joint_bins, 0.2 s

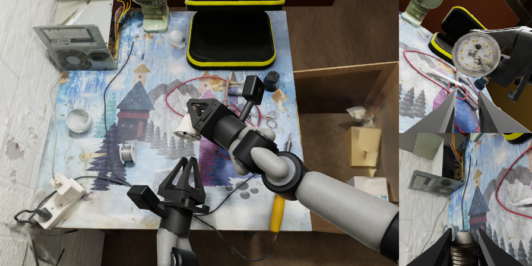R joints -41 38 -70 -91 120 -9 -1, 532 -1 133, 70 62 -37, 0 -52 -86, 25. L joints 17 24 -43 -103 35 -36 14, 426 11 95, 98 -17 7, -17 -75 64, 22. Camera 219 -26 711, 40 2 -91, 2 -100 -2

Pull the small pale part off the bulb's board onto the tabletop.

131 128 132 127 125 130 131 0 139 120 142 123 116 142 121 61
